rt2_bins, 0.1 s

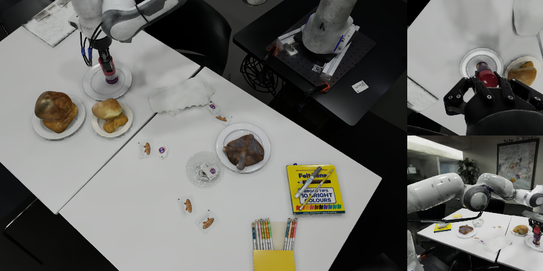R 669 -461 97, 3 -2 -100, 49 87 0, 50. Camera 960 333 1037, -32 -33 -89, -72 70 0

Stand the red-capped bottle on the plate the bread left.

0 128 128 128 129 128 128 207
